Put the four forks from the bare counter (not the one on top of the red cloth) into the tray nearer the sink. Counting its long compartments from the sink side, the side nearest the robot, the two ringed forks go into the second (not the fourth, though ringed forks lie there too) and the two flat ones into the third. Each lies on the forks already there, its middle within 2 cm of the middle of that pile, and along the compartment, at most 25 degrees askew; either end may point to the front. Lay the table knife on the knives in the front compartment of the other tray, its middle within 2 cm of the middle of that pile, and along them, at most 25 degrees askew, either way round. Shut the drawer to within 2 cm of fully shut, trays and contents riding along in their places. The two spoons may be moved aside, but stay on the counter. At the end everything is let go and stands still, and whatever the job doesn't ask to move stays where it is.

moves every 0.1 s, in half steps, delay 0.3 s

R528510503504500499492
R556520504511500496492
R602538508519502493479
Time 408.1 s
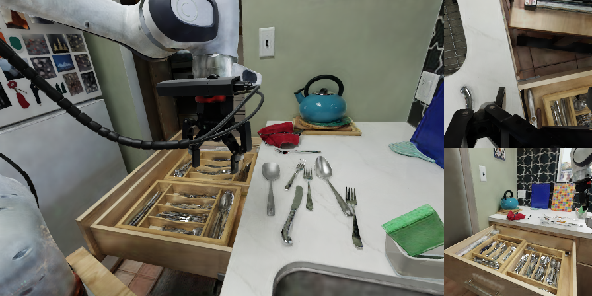C525 R491557345490596472412504547088e399473299

R637552509526502492486
R661558511528502493473
R672558513530502493484
R672564515528502493473
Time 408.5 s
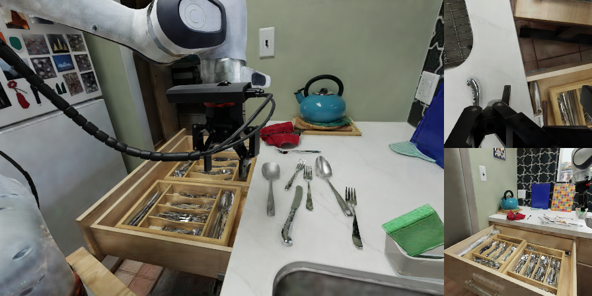C525 R501561346494598480412504548067e403472302

R668572514526502491482
R628582509518502493488
R591588504509500496500
R556560504
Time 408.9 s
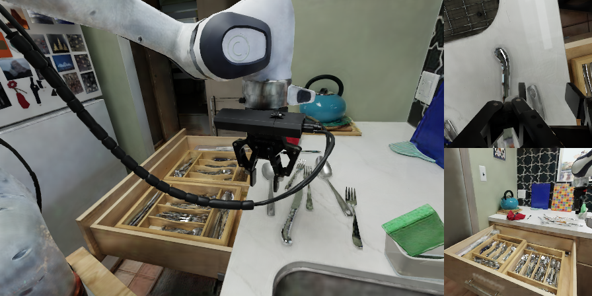C525 R523571348498600496413500550038e415472310

R536530504
R526504505
R522490502
R518488501
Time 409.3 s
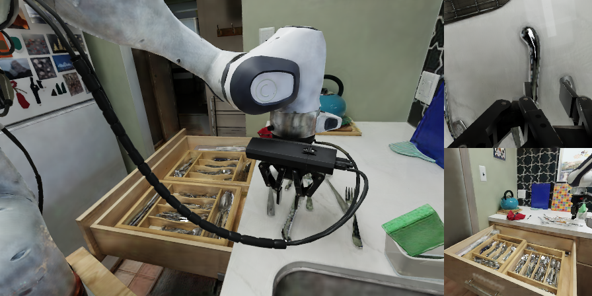C525 R532583349498600498414499550036e424473318

R514492499
R509498497
R504502499
R502504500
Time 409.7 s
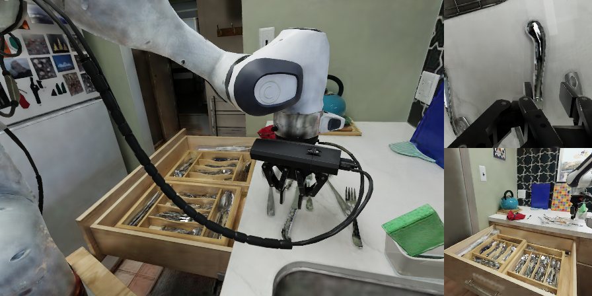C525 R534582349499600500413500550036e425474319

R500504500
hold
hold
hold
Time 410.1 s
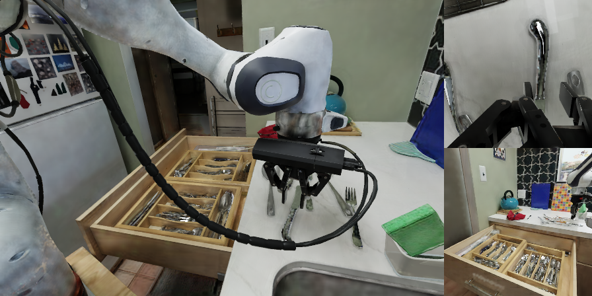C525 R534582349499600500413499550036e425474319

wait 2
R502522511
R503542519
R503560519
R497570516
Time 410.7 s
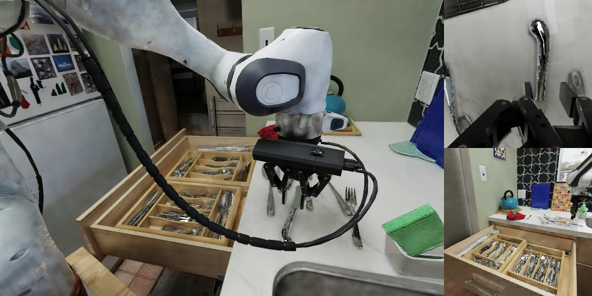C525 R535582349500600500413500550036e426474320

R494564513
R490552508
R490532508
R488516508
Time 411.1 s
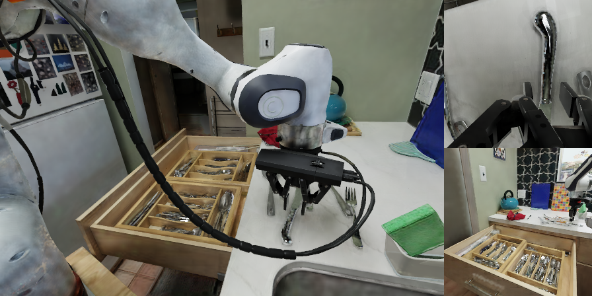C525 R536591350500600500413500550036e430475323

R488506508
R486502508
R486502508502500500464
R486502508502500500464
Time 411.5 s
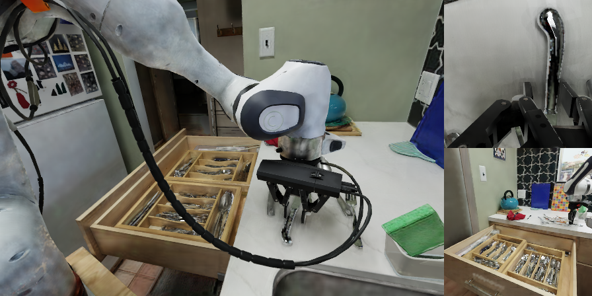C525 R536595350499600499413500550036e432476325

R486502508502500500467
R489500506502500498477
R489498502502500500484
R489498502500500500485
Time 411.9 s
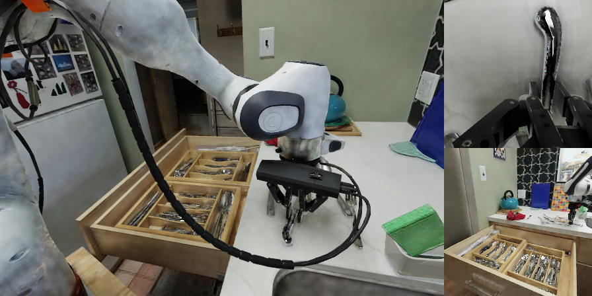C525 R536595351499600499413500550016e432476325

R492498501500500500485
R496498501
hold
hold
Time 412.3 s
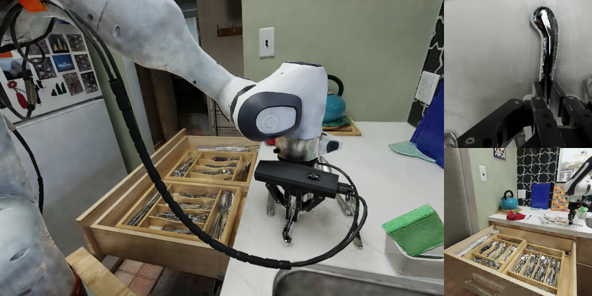C525 R535595352499600500413499550016e431476325

R502498498
R504478499
R502456498
R503436496
R501422496
R501438496
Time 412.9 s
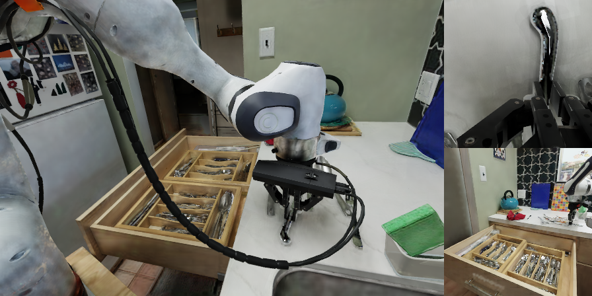C525 R535594352500600501413500549016e430475323

R501458494
R501478494495502503490
R501490492495502505490
R501494492493502505490
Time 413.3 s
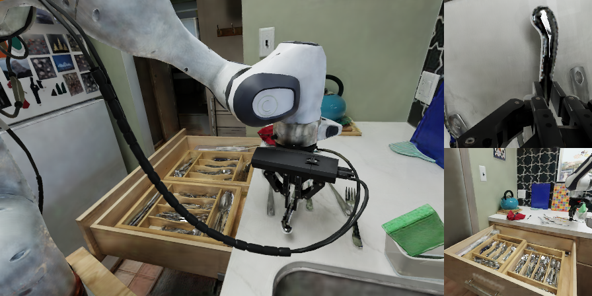C525 R535585352501600502413500549016e427474321

R503494492493502505490
R505494495495502503490
R507496497
R506500499
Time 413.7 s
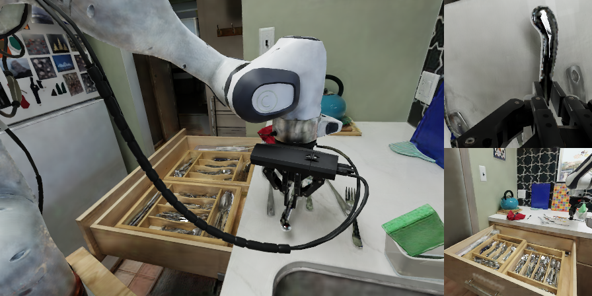C525 R534585352500600501413500549016e426474320

R506502499
R504504499
R504504499
hold
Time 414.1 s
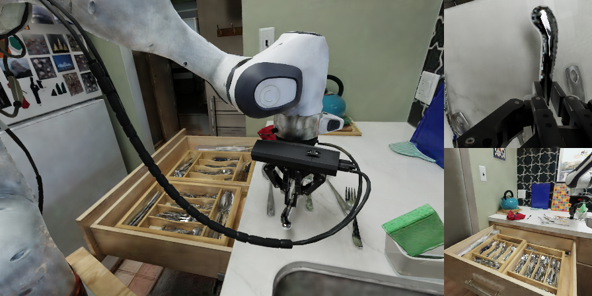C525 R534584352500600501413499550016e426474320

hold
hold
hold
hold
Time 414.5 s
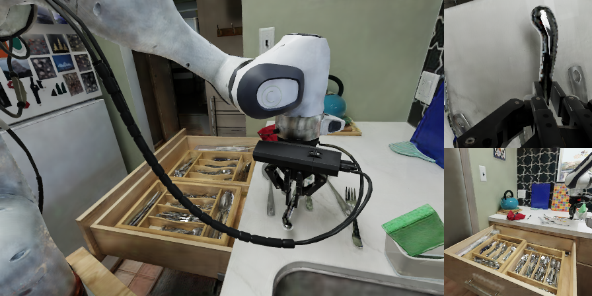C525 R535584352499600500413499550016e427474321

R482490523
R465482549498498500490
R437468590
R415456623498494502490
R399454640498494502490
R393456641498494502490
R394470637496494499490
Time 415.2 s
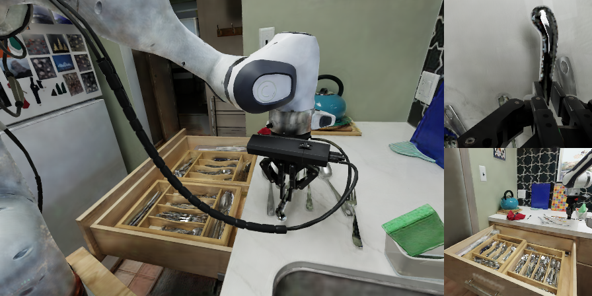C525 R530582362499600498413500549016e425474321

R395482633496494499490
R397498634496494501490
R398508634496494501490
R402516635496496501490
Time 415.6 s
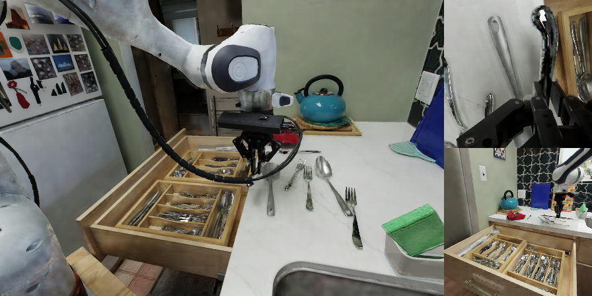C525 R514577385498600497411500546016e421473323

R406522637495496503490
R409526642493496503490
R409528646495496503490
R410528650495496505490
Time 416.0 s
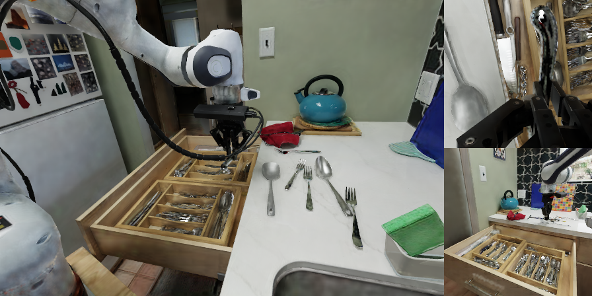C525 R498578406498600495410501543016e420474327

R408528650495496505490
R407526652495496507490
R407526654497496508490
R407526656497496508490
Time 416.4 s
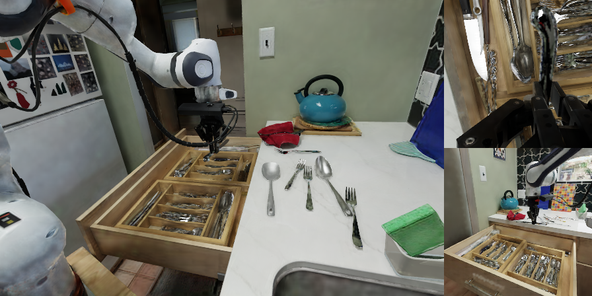C525 R483582427499600491408502540016e421477338

R407528656497498508490
R407528656495498507490
R406528658495498507490
R408540658495496505490
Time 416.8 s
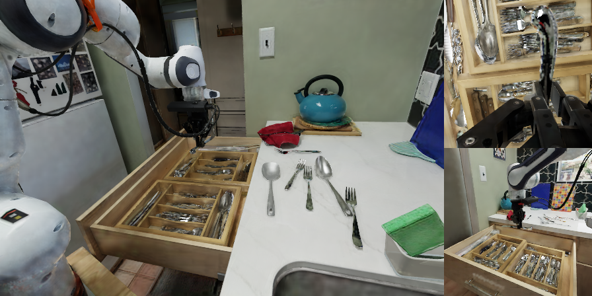C525 R469585449498599489407502537016e422483351

R413550657497496506490
R421578642497496506490
R432600628497498506490
R451626601497498506490
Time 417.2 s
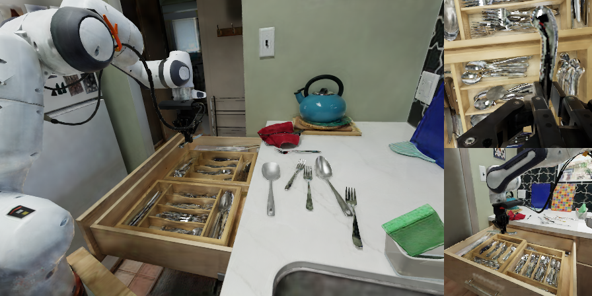C525 R454590470497599487406502535016e422494366

R465642579
R482638554
R491628541
R496594532
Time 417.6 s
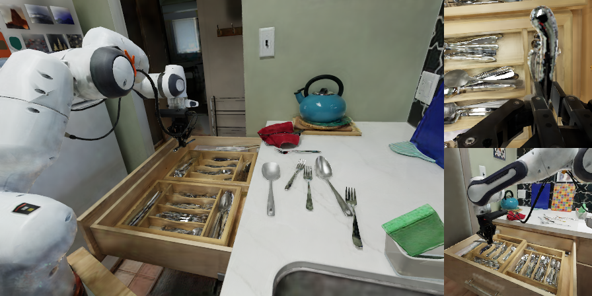C525 R444606484496599484406501533016e422509380

R495564526
R496542524
R494532521506502501490
R494520519
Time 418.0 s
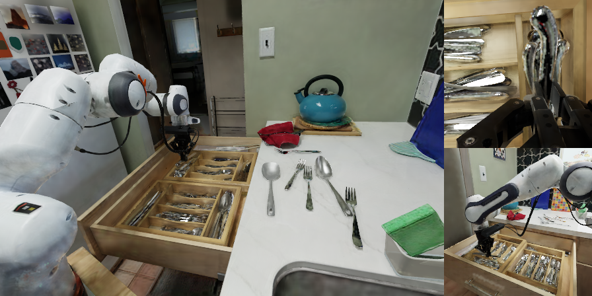C525 R444624486495598482406501533016e423519386

R495512517
R495506517
R495504517
R495502517
